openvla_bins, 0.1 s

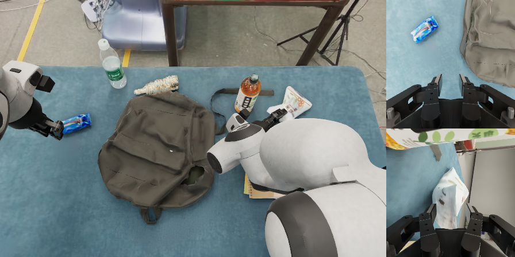R 297 -38 889, 73 -41 54, 27 -56 -78, 50. L -362 10 649, 0 39 92, 97 24 -10, 30. Camera 876, 0 -39 -92

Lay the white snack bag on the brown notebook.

128 128 128 128 128 128 149 128 128 128 128 128 128 89
